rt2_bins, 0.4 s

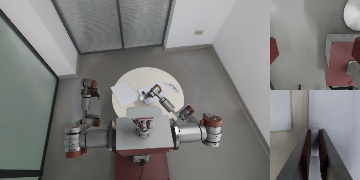R 502 -57 44, 39 18 -90, 40 -92 0, 8. L 469 430 142, 1 0 -100, 1 -100 0, 84. Camera -176 41 1375, 50 -1 -87, -6 -100 -2

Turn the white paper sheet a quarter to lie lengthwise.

0 116 118 128 128 128 153 255 128 128 128 128 128 128 0
